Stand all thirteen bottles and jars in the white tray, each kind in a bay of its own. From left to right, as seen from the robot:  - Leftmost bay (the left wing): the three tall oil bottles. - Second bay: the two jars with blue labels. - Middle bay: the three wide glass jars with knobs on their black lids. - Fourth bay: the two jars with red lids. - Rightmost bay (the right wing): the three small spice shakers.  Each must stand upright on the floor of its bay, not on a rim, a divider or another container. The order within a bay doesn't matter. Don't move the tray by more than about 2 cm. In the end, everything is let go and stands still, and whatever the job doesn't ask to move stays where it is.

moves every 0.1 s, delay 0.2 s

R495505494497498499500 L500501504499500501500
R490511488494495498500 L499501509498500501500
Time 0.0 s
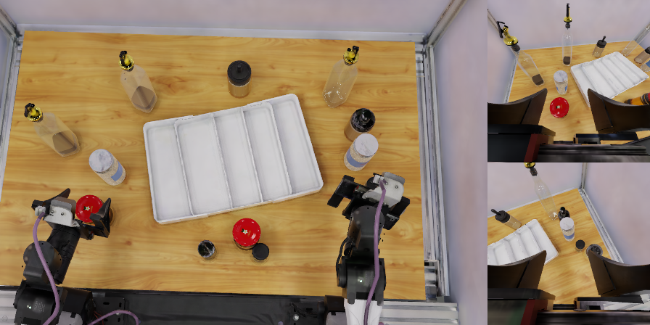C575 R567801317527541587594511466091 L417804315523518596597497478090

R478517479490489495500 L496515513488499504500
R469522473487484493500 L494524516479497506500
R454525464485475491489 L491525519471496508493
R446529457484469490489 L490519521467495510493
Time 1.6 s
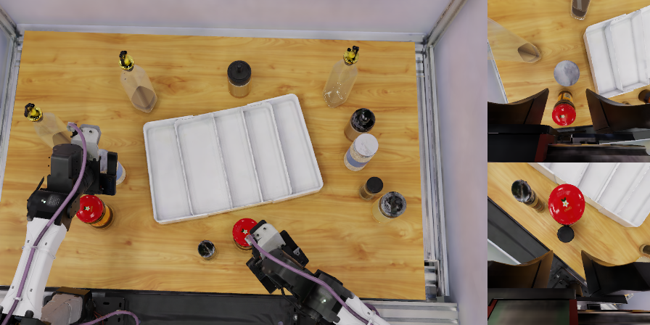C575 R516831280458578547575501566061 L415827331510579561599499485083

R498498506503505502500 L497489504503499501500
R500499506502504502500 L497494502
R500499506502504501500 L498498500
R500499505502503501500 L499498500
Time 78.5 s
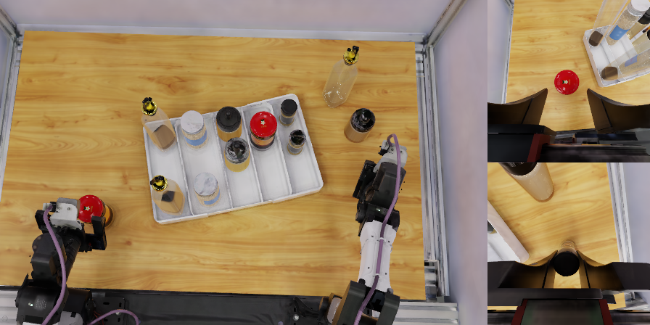C575 R582848328518576562595502469040 L410825306509550586599500489088

R500500500500500499487
R500489501500499499490
R500478502501497499490
R499471501
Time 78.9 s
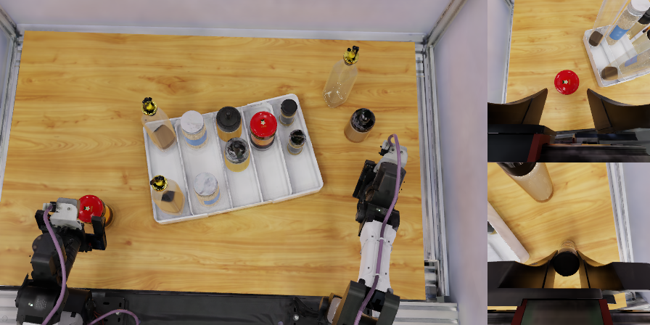C575 R582848328518576562595502469040 L410825306509550586599500489088

R497464501
R489454506502496498490
R481449510503494498490
R463444516503486498490
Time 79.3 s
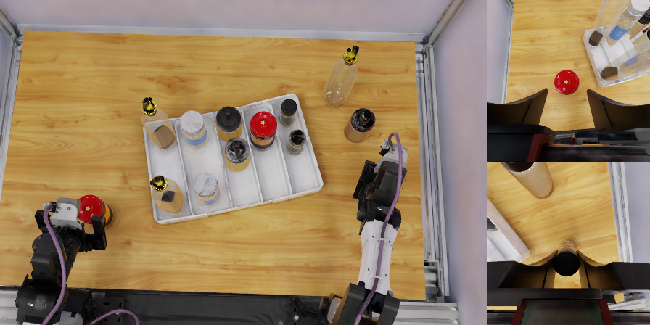C575 R581846327518579559595502469040 L410825306509550586599500489088

R448444519503479499490
R436449519504473499490
R430456519505470500490
R430471517505472500490
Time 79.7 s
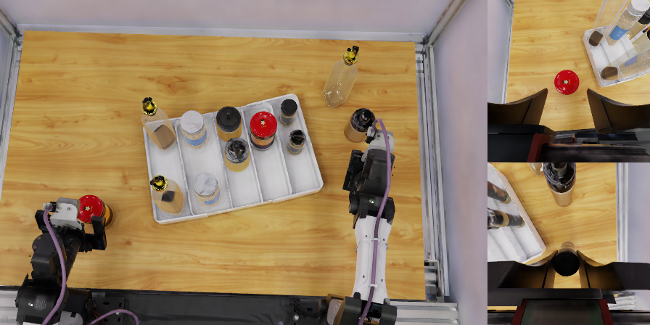C575 R570833332510578562598501482040 L410825306509550586599500489088

R432481517506476500490
R445498511502483500490
R456510507500489500490
R473507507501494500490
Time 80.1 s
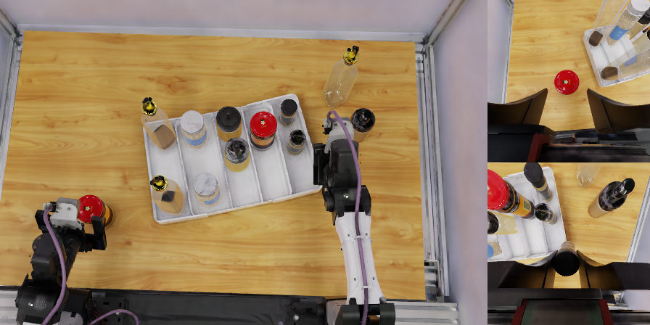C575 R549828336493577564600502509040 L410825306509550586599500489088

R483503508503498500490
R493498507504500500490
R497495507504501500490
R498493506504500500490
